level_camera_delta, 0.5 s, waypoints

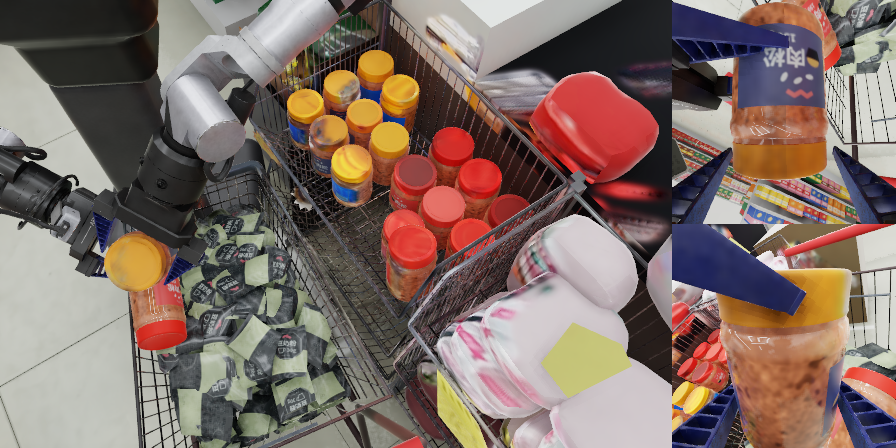R -316 857 401, 86 34 -38, -50 44 -74, 85. L -305 786 355, -46 82 -35, 87 33 -37, 103. Camera 1142, 0 88 47, 100 1 0

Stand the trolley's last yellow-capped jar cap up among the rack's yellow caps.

R502498501434474528459 L522491548500501500496
